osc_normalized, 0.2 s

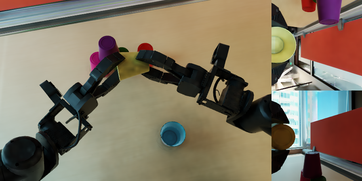R 441 -33 231, 58 82 -1, 0 0 -100, 62. L 447 14 231, 57 -82 0, 1 0 100, 76. Camera 159 38 771, 35 -7 -93, -21 -98 0

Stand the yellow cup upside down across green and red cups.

[0.007, -0.006, -0.004, 0.002, -0.002, -0.006, 0.06, -0.001, 0.002, -0.005, 0.000, 0.005, 0.001, -0.20]
